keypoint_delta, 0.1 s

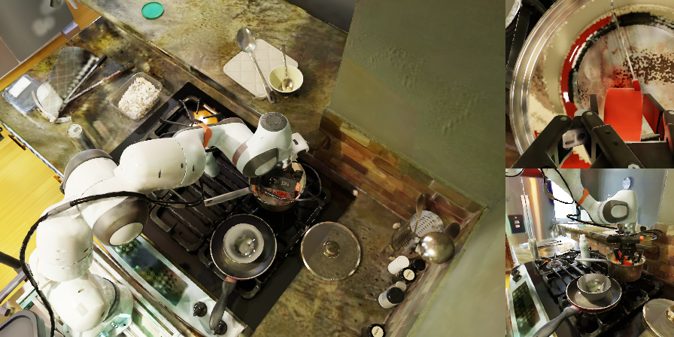R 79 1203 547, 11 99 -6, -94 13 30, 48. Camera 1297, -1 89 45, 100 1 0

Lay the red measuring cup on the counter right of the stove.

R498503498497500503507499503
